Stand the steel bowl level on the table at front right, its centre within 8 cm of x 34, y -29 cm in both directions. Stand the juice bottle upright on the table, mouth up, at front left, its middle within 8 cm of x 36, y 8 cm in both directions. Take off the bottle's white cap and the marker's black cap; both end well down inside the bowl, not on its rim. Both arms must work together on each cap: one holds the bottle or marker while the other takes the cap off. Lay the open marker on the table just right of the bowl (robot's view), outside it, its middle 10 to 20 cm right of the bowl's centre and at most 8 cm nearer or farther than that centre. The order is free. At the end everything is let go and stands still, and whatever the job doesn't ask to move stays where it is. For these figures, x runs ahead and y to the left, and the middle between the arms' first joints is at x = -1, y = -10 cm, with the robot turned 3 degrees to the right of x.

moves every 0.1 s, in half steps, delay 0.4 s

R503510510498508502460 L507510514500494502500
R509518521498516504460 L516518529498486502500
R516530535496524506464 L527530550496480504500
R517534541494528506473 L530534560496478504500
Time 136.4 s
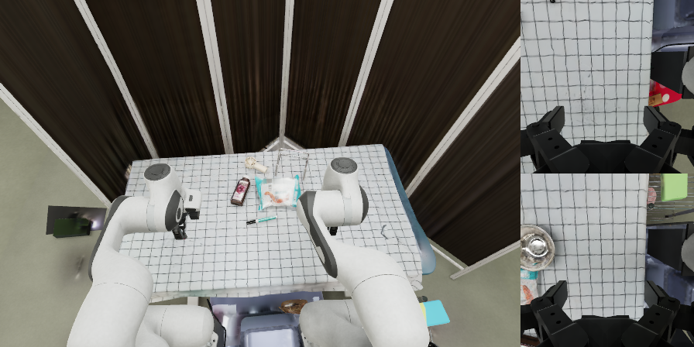C555 R557739360502600497502497400085e558652244 L431738357499600499502499400085e433652241

R510524531496520504482 L521522543498484504500
R508522531496518504491 L519522539498484504500
R510522531496524504500 L521524543498478504500
R516528533496524504500 L527530550498480504500
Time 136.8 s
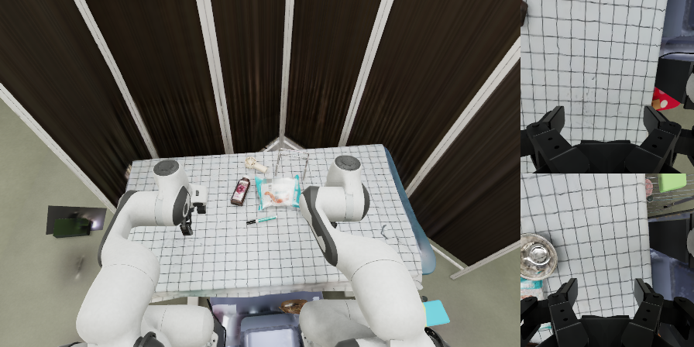C555 R559743364499600495489495401059e557649251 L434743364498600498513498401085e434649248

R515532539496524504500 L529534554496480504500
R512528535496526506500 L525526554498478504500
R512524533496522506500 L523524550498480504500
R514528535496524506500 L525532550498480504500
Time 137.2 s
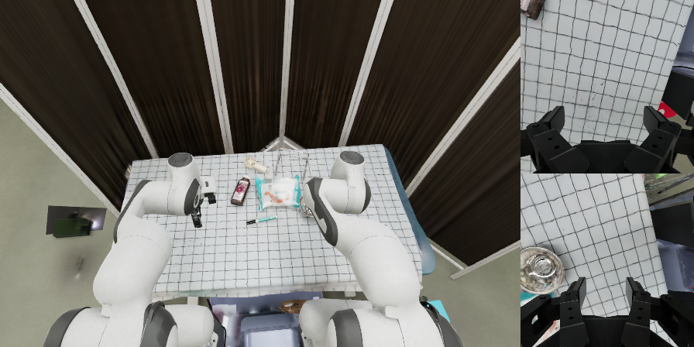C555 R562748370495600492473491404045e557646262 L439748373495600495526497404085e436645262

R514530537496528506500 L525532552498478506500
R512528533496522504500 L523528550498480504500
R514530535496522504500 L527530552496480504500
R512528537496526506500 L525528552498478504500
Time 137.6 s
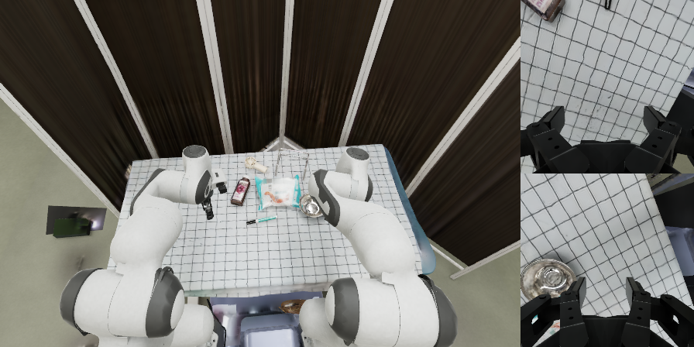C555 R564754377490599490456486411045e558644274 L444754383494600493540496409085e436644278

R514526535496524506500 L525526550498482506500
R516530535496524504500 L527530550496480506500
R512530537496526504500 L527530552496476506500
R510528533496522506500 L525528550496480504500
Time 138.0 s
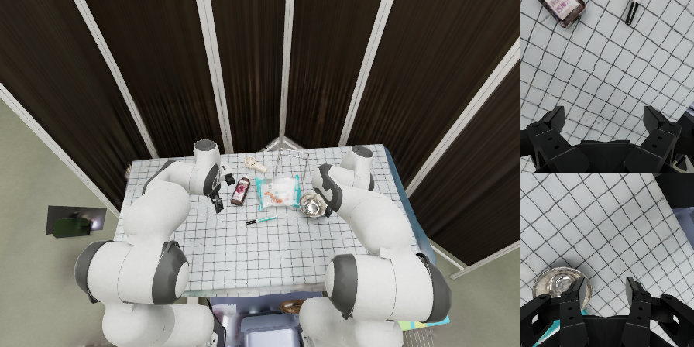C555 R567760383485598489441482421045e559644285 L449760393493599490554495416085e436646292

R516530535496522506500 L527530550498482504500
R516528537496526506500 L525528550498478504500
R512526535496524504500 L525526548498480506500
R512530535496524506500 L525530550496480506500
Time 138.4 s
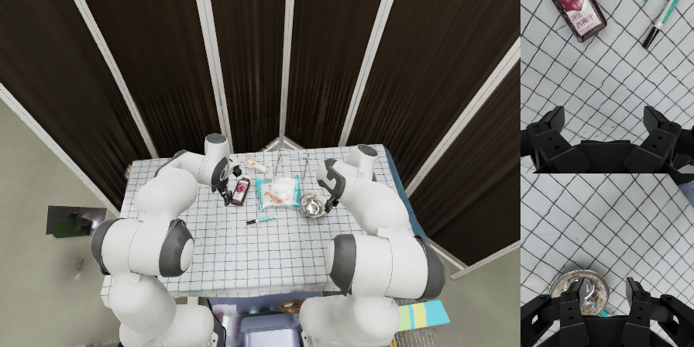C555 R570766390479597489428478434045e561646295 L455767403492599486567496426085e436650307

R514530537496526506500 L525530554496478506500
R514528533496522506500 L523526550496480504500
R514530535496522504500 L525530552496480504500
R511528539496528504500 L527530552498478506500
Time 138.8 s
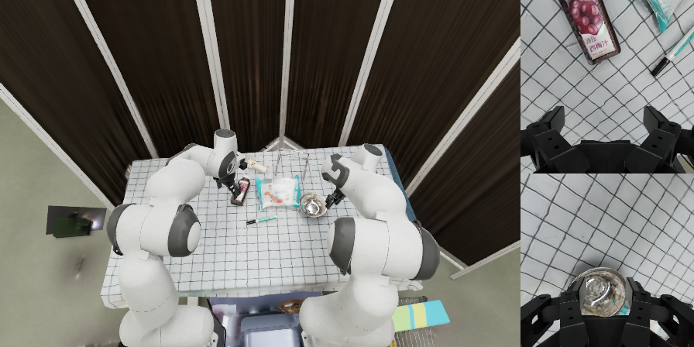C555 R573772397474596490419473449045e563648305 L460773412491598484577496437085e438657319

R512528535496524504500 L527526550498480504500
R514528531496520506500 L523526542496484504500
R510522527496518504500 L516518535496484504500
R508516525498516504500 L514514533498486502500
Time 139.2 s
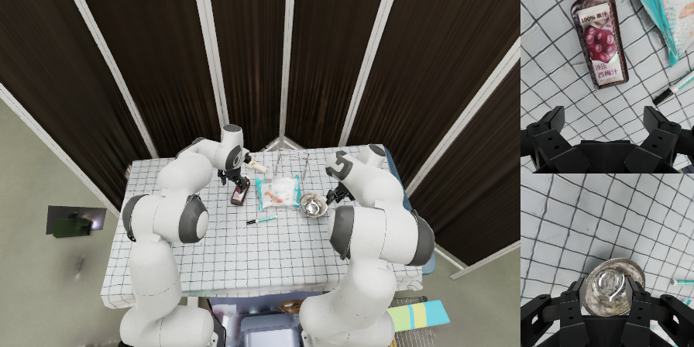C555 R575778403469595492412468466045e565652313 L465779422491598480586497450085e440666330

R505514518498512502500 L516516527498490502500
R503510514498508502500 L509510515498494502500
R505510510498506502500 L507506514498494502500
R503508510500506502500 L507506512
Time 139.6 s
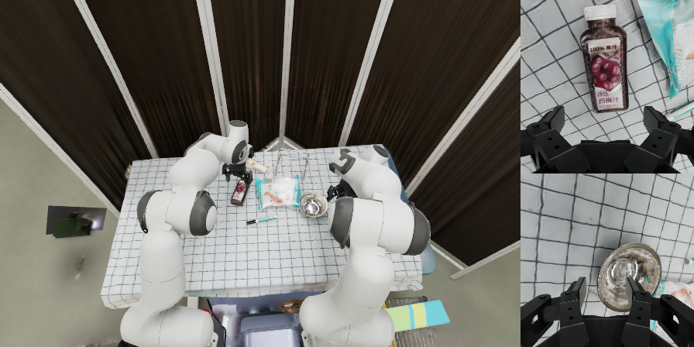C555 R578783409465594495408465480045e567656320 L469784431491597477592499461085e443675339

R503508508500506502500 L507508512500494500500
R503508510498506500500 L507510512500494500500
R503508510498506502500 L507508512498494502500
R503510510498506502500 L507508512
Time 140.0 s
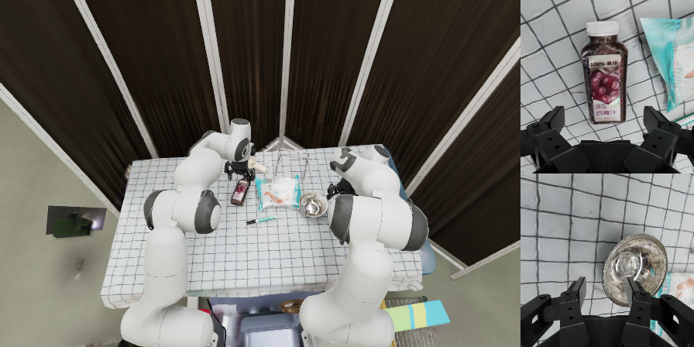C555 R579785412464593496408464486045e568657323 L471786434492597476594500465085e444680342

R502506506 L507506509
L502502504
L498498500
hold
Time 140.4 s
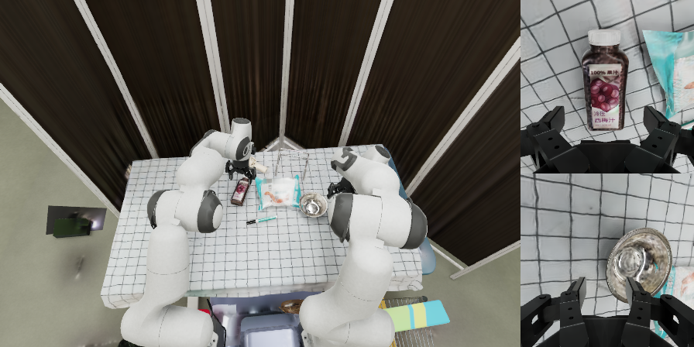C555 R580786413463593497408463491045e568659325 L472788436492597475595500469085e445683344

hold
hold
hold
hold
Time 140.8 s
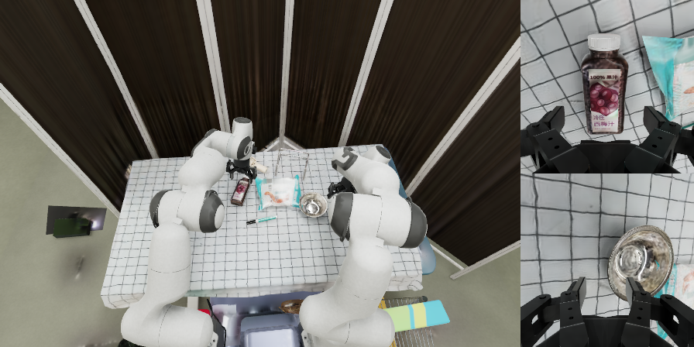C555 R580787414463593497408462492045e569659326 L473788437492596475595500469085e446685345

R486514497 L497520488500498500500
R472530492 L493540478
R468546492 L491556477
R478544497 L495548486
R490534499 L497536492
R492524499 L499530492
R494512500 L498518496
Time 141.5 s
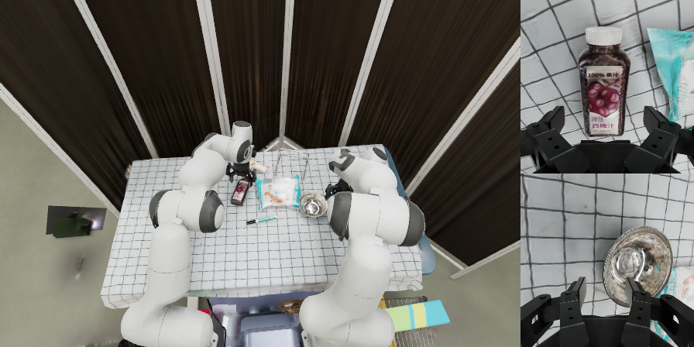C555 R576791413462593496408462492045e568660327 L472793434492596474595500470085e446685345

R494512500 L498514498
R496512500 L498514498
R494516500 L498518496
R494516500 L498520496
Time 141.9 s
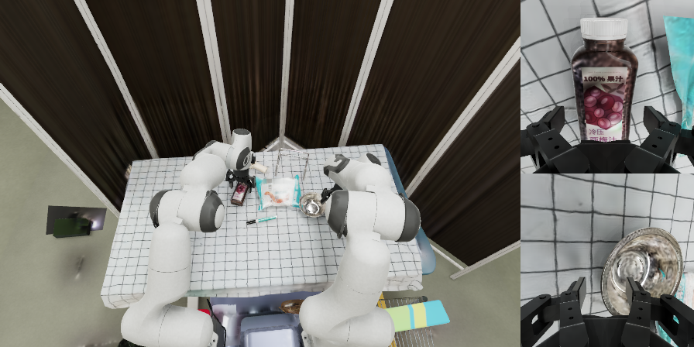C555 R573797413462593496408462492045e568662330 L471801432492596475595500470085e446685345

R494512500 L498516496
R494512500 L498514496
R496512500 L500514498
R498508500 L500508500
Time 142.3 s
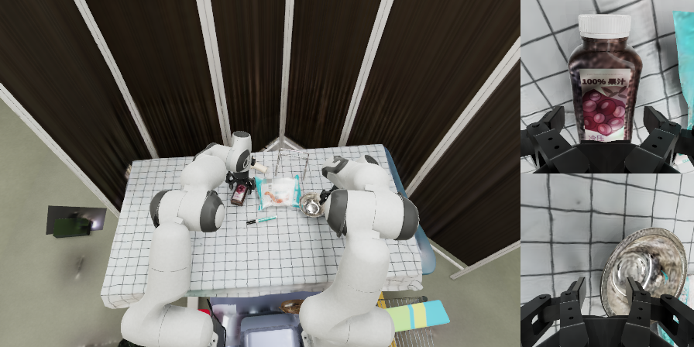C555 R572800413462593496408462492045e568663331 L471803432492596474595500470085e446686346

hold
hold
hold
hold
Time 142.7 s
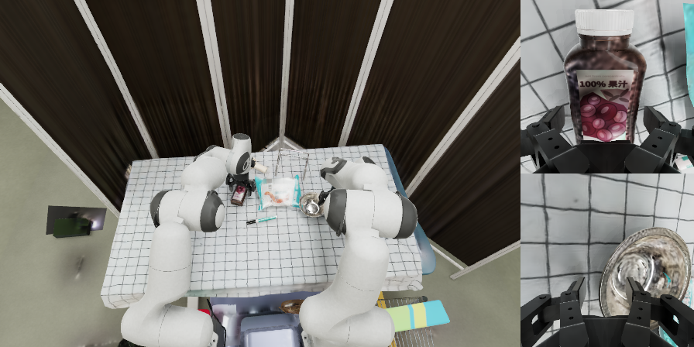C555 R571802412462593496408462492045e568664332 L471806431492596475595500470085e446687346

hold
R500500498500500500460 L500500500500500500460
R500500498500500500460 L500500500500498500460
R500500500500500500460 L500500500500498500460
R500500500500500500468 L500500500500500500460
R500500500500500500477 L500500500500500500460
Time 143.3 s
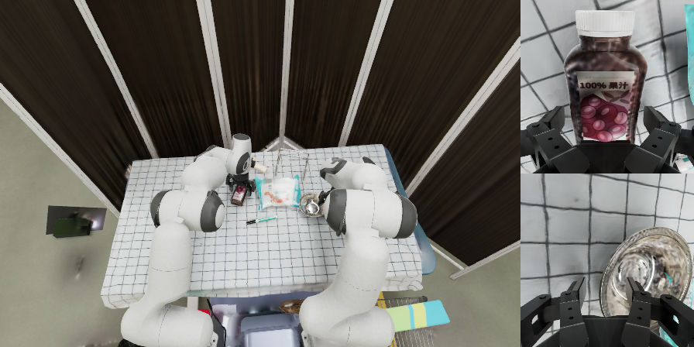C555 R571802413463593496408462492043e568664332 L471806431492596475595500470084e446687346

R500500500500500500486 L500502500500500500460
R500500500500500500489 L500502500500500500460
R500502500500500500490 L500500500500500500460
R502504500500500498491
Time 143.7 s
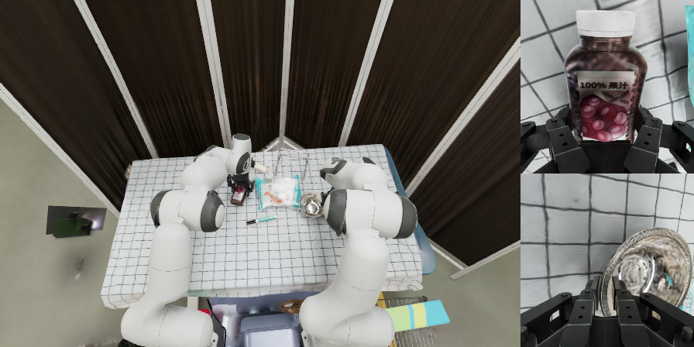C555 R571802412462593496408462492013e568664332 L471806431492596475596500470061e446687346

R500502500500500500491
R500482500500500500491 L500476500
R500462500 L500450500
R500438498 L500414498
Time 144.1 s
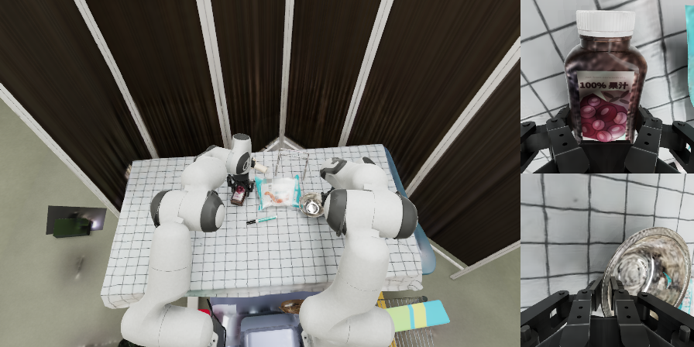C555 R571802412462593497408462492009e568664332 L471806431492596475596500470061e446687346

R498428498 L500398498
R498438498 L502412496
R498450498 L502432496
R500474498 L502466498
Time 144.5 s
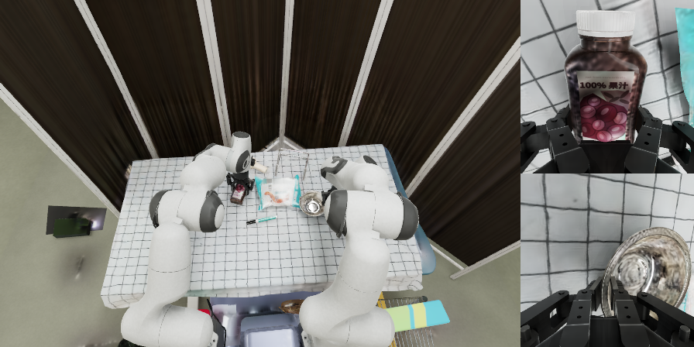C555 R572798413463593497408462492009e567662330 L471800431492597475595501470061e445684345

R500490498 L502486500
hold
hold
R498496500 L502494502
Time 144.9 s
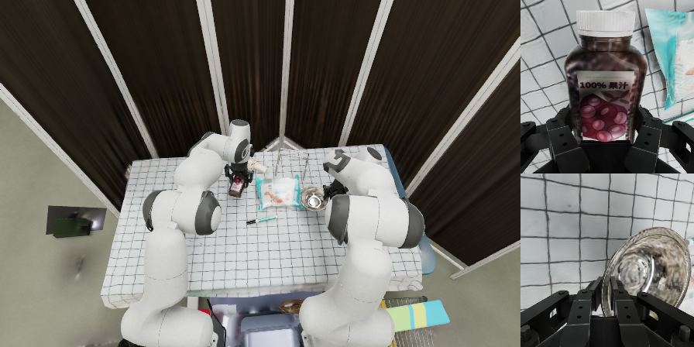C555 R572787413462593497408462492009e566658324 L470785431492597475595501470061e445677340

R500496500 L500494500
hold
hold
hold
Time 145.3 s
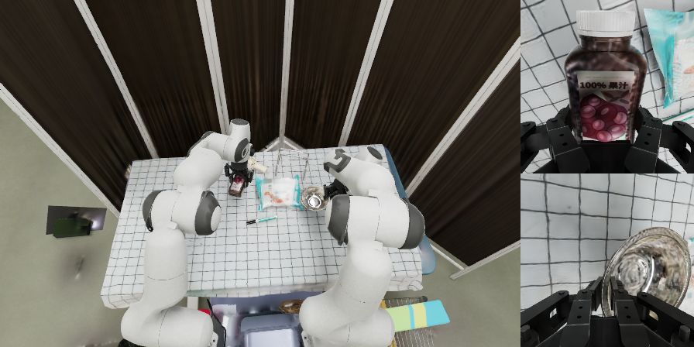C555 R571786413462593497408462492009e566657323 L471784431492596475595500470061e445677340

hold
hold
hold
R495502490 L497502490506504494490
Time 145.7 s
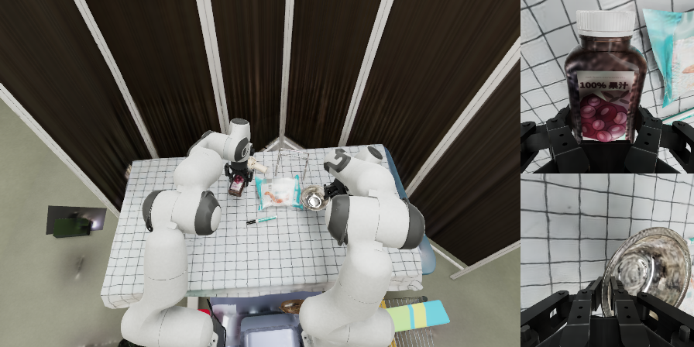C555 R572786413462593497408462492009e566657323 L471784431492596475596500470061e444676339

R489502481 L493502480513506489490
R484504471 L485502461521508483490
R482504471 L481502453525512480490
R478508465 L481504449530514476490
R477508460 L481506447532512476490
R475508456 L481504449532512476490
R475506456 L483502447530514476490
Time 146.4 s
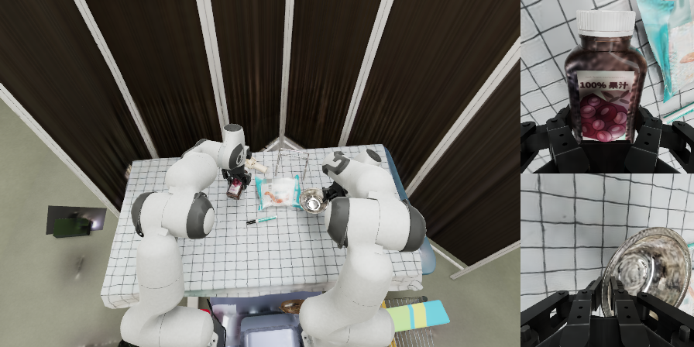C555 R569786408462593496408462492009e565656321 L469784426499599485594495465061e441668332

R475506456 L485500449530514474490
R475506456 L481500451532514474490
R475508456 L485500455528512476490
R486504475 L492500471519508485490
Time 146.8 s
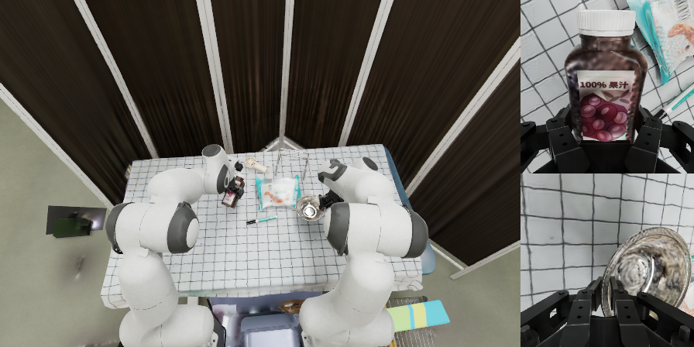C555 R565788400462593496408462492009e564653316 L465784416516599506588489454061e435656318

R486504475 L495496478517506485490
R491502489 L497496484515506489490
R482506473 L488500471519508485490
R489504485 L491500477515506491490
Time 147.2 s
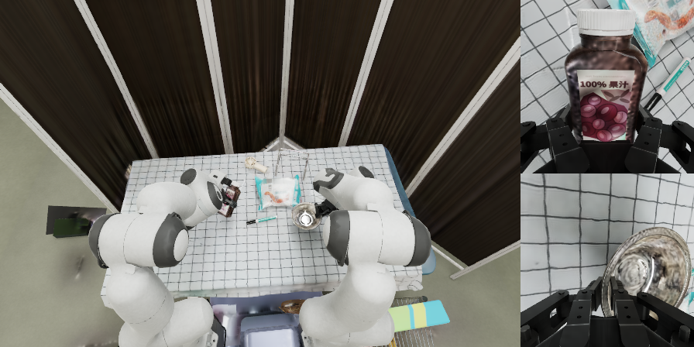C555 R560789391462593496408462492009e562650310 L461785406532592522581485444061e432651309

R484504473 L490496469521508483490
R482504467 L487496459525512480490
R473508452 L479496449532512472490
R473510452 L475498448534512474490
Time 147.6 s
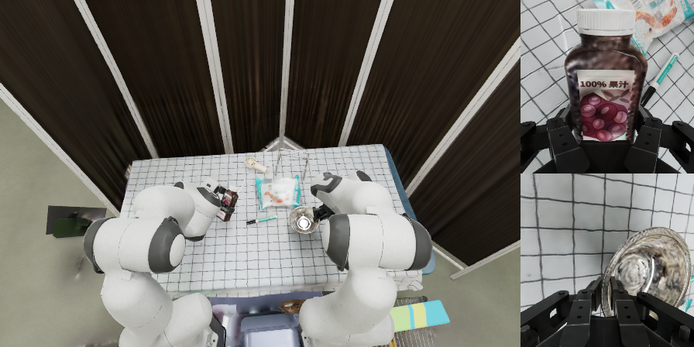C555 R557790386462593496408462492009e561649307 L459785401541586529577484438061e431650306

R477510458 L481498453532514476490
R480516467 L483498453530514476490
R484524471 L479498451530514474490
R491530485 L477498450530512474490
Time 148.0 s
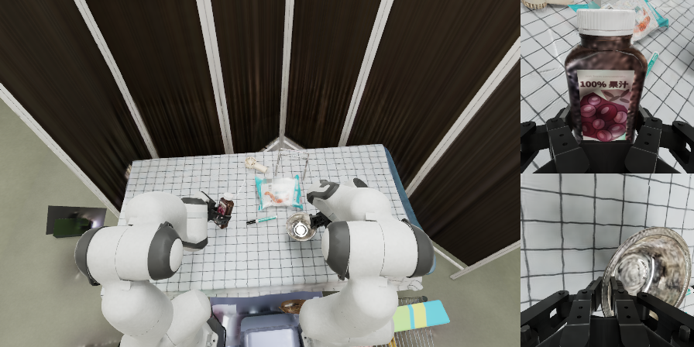C555 R553791378462593496408462492009e560647303 L456784392556572540569485429061e430648301

R498532498 L479502451530514476490
R500528506 L481506451528514476490
R500522506 L481510455526512478490
R498512504 L488510471517508485490
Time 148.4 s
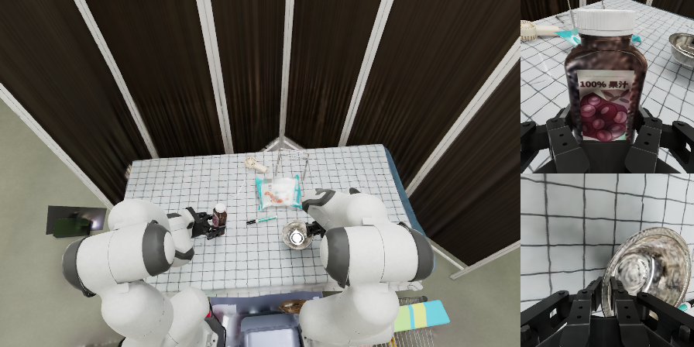C555 R549795371462593496408462492009e559647301 L452784382571552548560491420061e425648300

R500508504 L495518488507504492490
R500506504 L502520500502504498490
R500506504 L502526496502504498490
R500506502 L496524496
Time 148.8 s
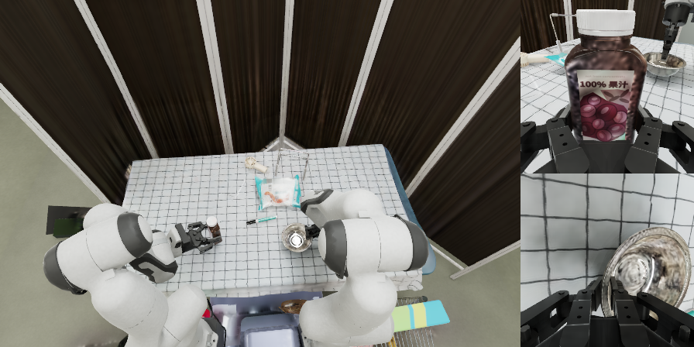C555 R549799371462593496408462492009e559648306 L448785372582530549552498415061e411653305

R500506502 L496518496502502496490
R500504502 L498510500
R500506504 L500510498
R498506504 L500512500
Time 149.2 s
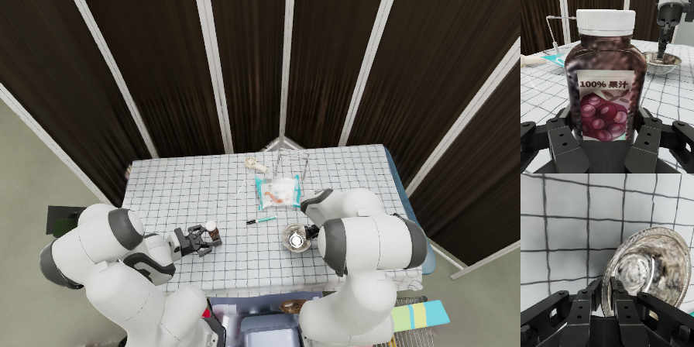C555 R549800371462593496408462492009e559649307 L448789371583527548550500414061e404657309

R500510504 L502514500
R500508502 L500514500
R500504504 L500508500
hold
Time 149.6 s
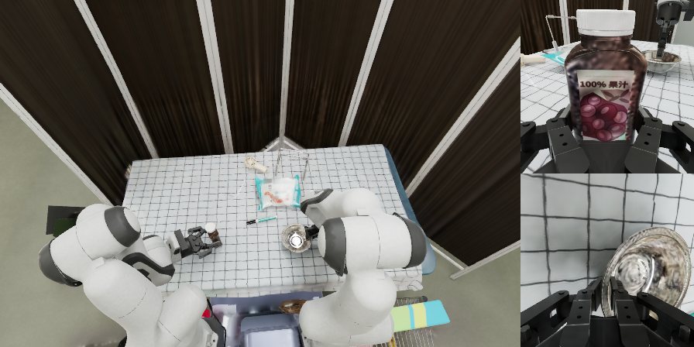C555 R549801371462593496408462492009e559649307 L448792371584526548550500413061e401660311

hold
hold
hold
hold
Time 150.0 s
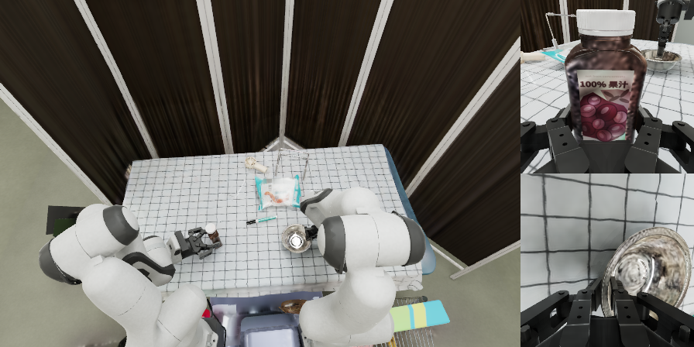C555 R549802371462593496408462492009e559649308 L448794371584526548550500413061e399661313

hold
R500502500500500500526
R500502500500500500526
R500500500500500500525
R502500500500500500516
R510468501500498498508
R520436501
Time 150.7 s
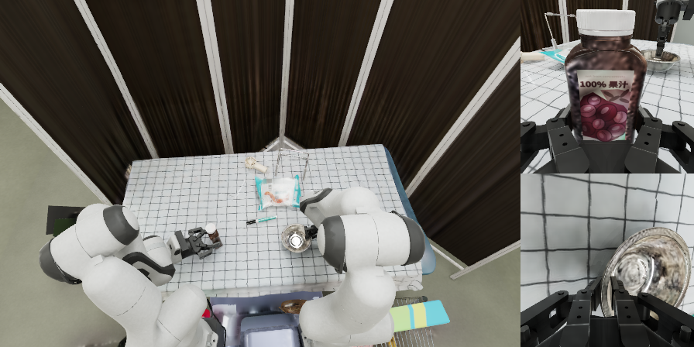C555 R549802371462593497408462492015e559649309 L448794371584526548550500413061e399661313

R480410499502488494530
R438414492503476490530
R400432489503472484526
R400436493503472484517
